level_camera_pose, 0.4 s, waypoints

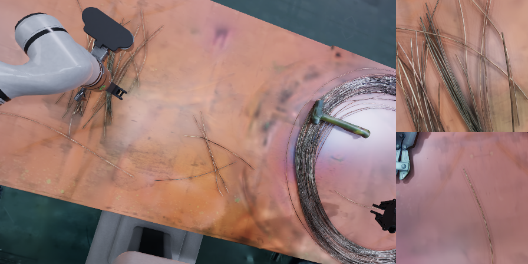R 626 626 -210, 13 99 0, -37 5 -93, 13. L -123 651 129, 5 100 5, 83 -2 -55, 1. Camera 709, 15 99 3, 99 -15 0
R657656197513599500463505407013 L469663282505600505583498445001

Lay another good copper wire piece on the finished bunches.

R657656198513599500463505407013 L454667297502600507597499477000
